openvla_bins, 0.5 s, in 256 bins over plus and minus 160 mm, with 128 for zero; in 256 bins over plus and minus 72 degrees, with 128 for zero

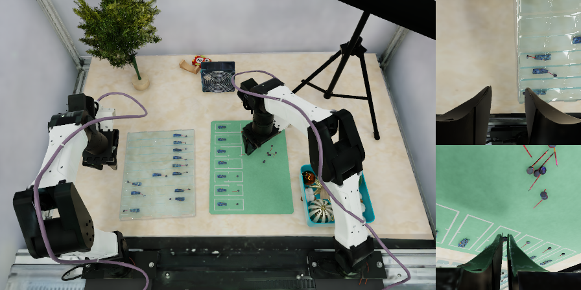R 101 16 1036, 4 53 85, 55 70 -46, 5. L -314 55 948, 3 26 97, 100 -1 -3, 40. Camera 959, -2 -49 -87

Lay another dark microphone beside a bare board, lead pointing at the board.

110 144 128 129 138 137 0 128 128 128 128 128 128 116
